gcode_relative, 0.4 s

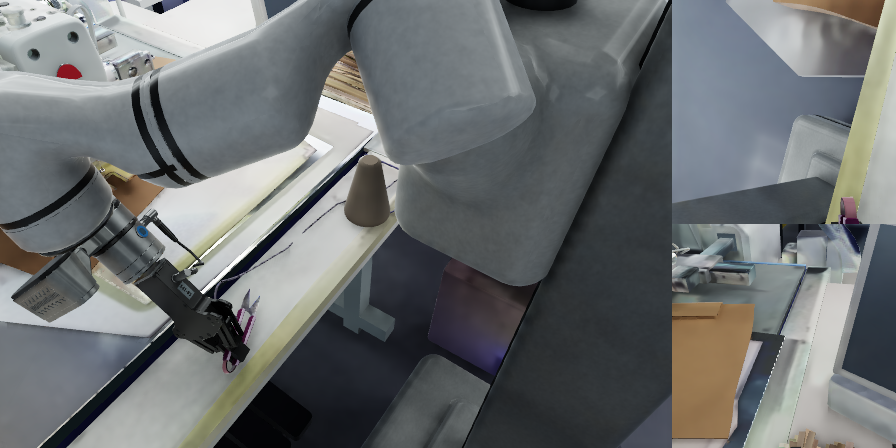R 425 -322 138, 78 22 -59, 25 -97 -3, 62. L 156 288 23, -67 -11 -74, 70 24 -67, 8. Camera -112 478 554, 39 -58 -72, -83 -56 0

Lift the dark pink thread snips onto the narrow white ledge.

T2 G91 G1 X-2.3 Y3.0 Z-3.6 A0.1 B0.9 C-0.8 S21.3
